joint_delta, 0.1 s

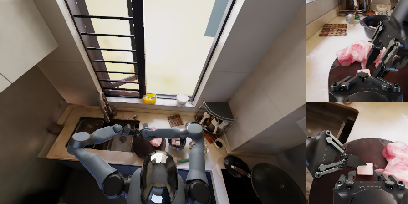R joints -153 -81 106 95 147 -16 67, 457 119 282, 32 12 -94, 36 -93 0, 44. L joints 145 33 -76 -90 -68 -13 34, 477 127 279, 19 -80 -57, -97 -23 0, 0. Camera -56 25 1433, 64 4 -76, 8 -100 2

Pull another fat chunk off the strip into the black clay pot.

R486496489488484503488495 L510505501509501493497500
